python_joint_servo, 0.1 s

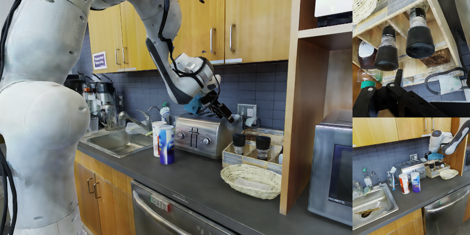R joints 5 19 -4 -115 -66 159 91, 713 2 229, 58 -33 -75, 52 85 4, 86. Camera -102 -438 418, 73 66 -19, 67 -74 -3
arm.servo_j([0.086, 0.327, -0.068, -2.011, -1.159, 2.778, 1.594])
arm.gripper.move(0.086)

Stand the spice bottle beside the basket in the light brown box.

arm.servo_j([0.082, 0.276, -0.051, -2.066, -1.102, 2.740, 1.523])
arm.gripper.move(0.087)
